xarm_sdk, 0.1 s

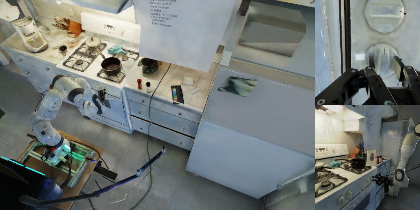R 616 -32 121, 98 13 -15, 15 3 99, 34. Camera -294 -975 1638, 52 22 -82, 39 -92 0
arm.set_servo_cartesian([616.5, -32.0, 120.5, 98.8, 0.3, 97.6])
arm.set_gripper_position(332)

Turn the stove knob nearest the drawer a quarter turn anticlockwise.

arm.set_servo_cartesian([582.7, -31.9, 127.2, 98.7, 0.2, 97.5])
arm.set_gripper_position(330)
